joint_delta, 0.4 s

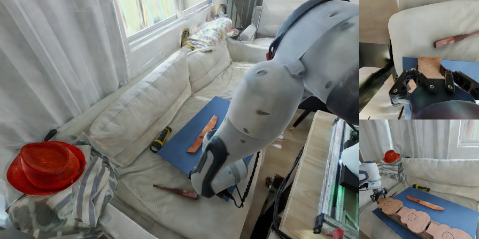R joints 46 68 -8 -111 70 172 58, 413 206 100, -1 -1 -100, 100 6 -1, 67. Camera 261 548 856, 49 -54 -68, -78 -62 -7

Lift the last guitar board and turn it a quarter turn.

R489529512533509511489459
